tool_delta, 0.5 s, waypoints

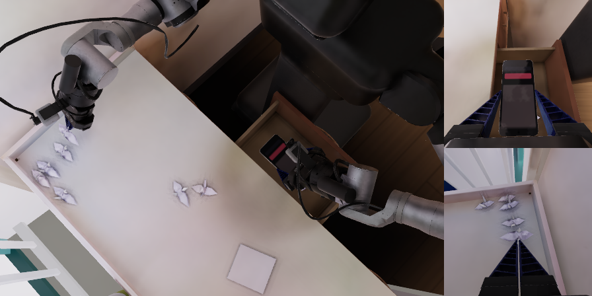R -419 1160 312, -45 81 -37, -63 0 78, 5. L 189 1234 233, -47 76 45, 69 0 72, 75. Camera 1250, 0 98 21, 100 0 0

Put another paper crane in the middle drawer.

R500500500500500500499 L462524579500501500458
